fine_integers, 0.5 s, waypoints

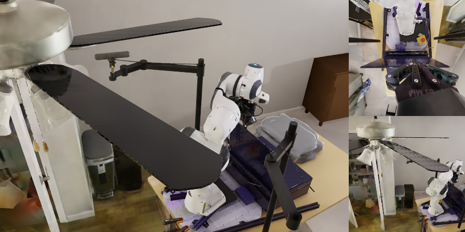R -283 -31 428, 5 2 -100, -2 -100 -2, 0. Camera 719 987 1510, -41 -70 -59, -86 50 0
-28301,-3060,42845,-31216,360,-772,48

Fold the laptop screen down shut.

-29691,-2577,35588,-31410,136,44,18
